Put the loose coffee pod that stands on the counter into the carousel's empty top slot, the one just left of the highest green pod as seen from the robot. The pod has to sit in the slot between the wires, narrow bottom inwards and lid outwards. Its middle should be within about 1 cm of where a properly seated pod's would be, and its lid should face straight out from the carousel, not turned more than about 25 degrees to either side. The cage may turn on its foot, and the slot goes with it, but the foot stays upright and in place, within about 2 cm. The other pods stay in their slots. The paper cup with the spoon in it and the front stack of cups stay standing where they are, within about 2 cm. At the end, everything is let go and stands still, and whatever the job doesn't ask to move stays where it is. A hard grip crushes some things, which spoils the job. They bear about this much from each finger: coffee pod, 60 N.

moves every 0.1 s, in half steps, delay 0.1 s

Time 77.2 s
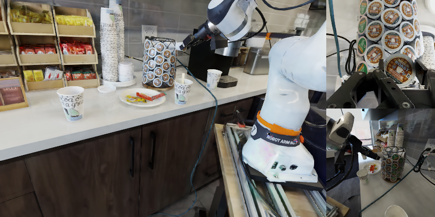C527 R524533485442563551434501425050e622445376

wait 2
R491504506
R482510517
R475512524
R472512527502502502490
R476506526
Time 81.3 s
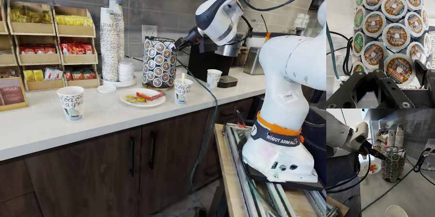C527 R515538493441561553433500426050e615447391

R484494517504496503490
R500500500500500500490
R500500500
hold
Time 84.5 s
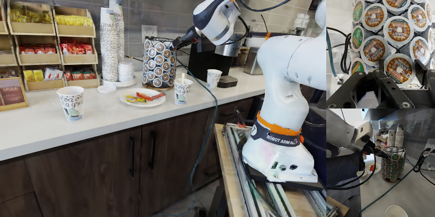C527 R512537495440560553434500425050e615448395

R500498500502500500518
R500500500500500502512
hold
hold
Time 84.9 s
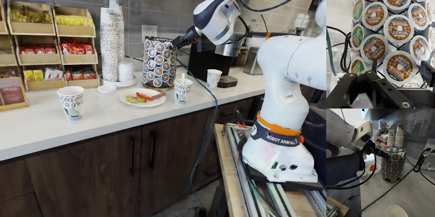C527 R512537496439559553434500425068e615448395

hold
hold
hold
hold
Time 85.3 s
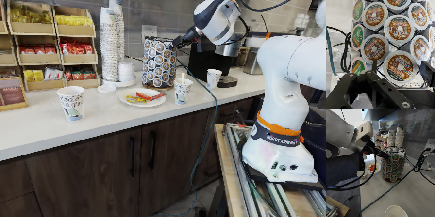C527 R512537496439559553434499425068e616448394

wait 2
R510492490
R520482482
R535466468500500498520
R547456456500500498520
R553454451498500500517
R553458451496500499508
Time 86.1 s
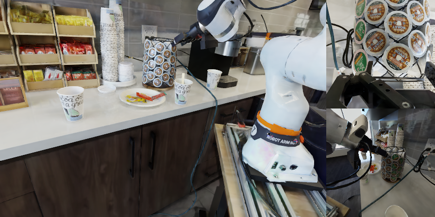C527 R516531493439558554435501424084e619447388

R536476460
R520492469
R509504477494502501500
R502512480494502499500
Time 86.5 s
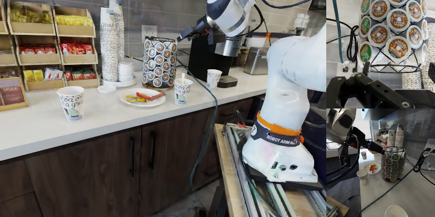C527 R521525490439557554435502424087e623446379

R501514484494502499500
R503512486494502499500
R504512491494502499500
R505508495
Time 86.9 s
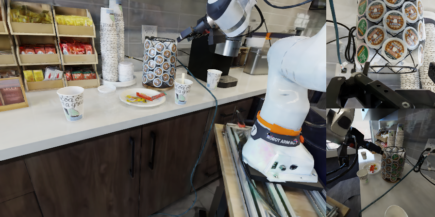C527 R521526488438558553435501424087e624447378

R502506498
hold
hold
hold
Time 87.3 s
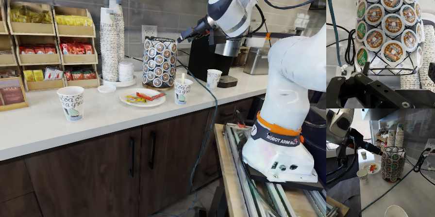C527 R522527487439559553434500424087e624446377

hold
hold
hold
R499498504
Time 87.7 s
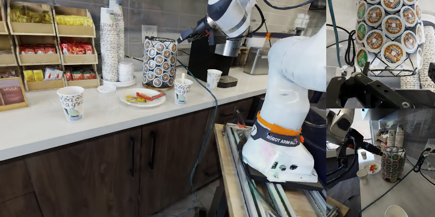C527 R522527487439559553434500425087e623446377

R499496504
R499496504
R499496504
R499496504
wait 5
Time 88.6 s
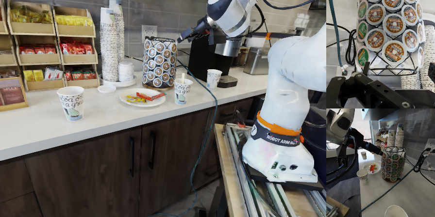C527 R522527488439559553434500425087e623446377

hold
hold
hold
hold
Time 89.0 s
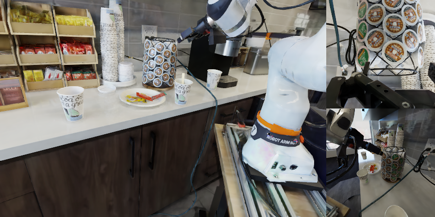C527 R522527488439559553434500425087e623446377

hold
hold
hold
hold
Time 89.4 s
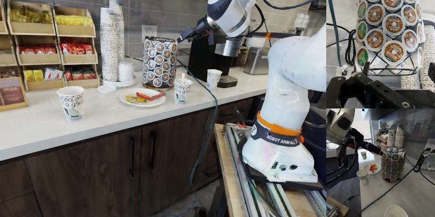C527 R521527487439559553434500425087e623446377

hold
hold
hold
hold
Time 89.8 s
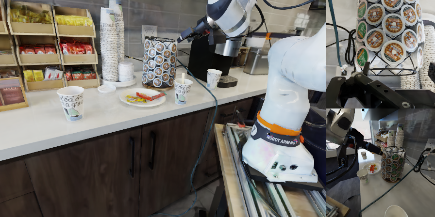C527 R521527487439559553434500424087e623446377

done
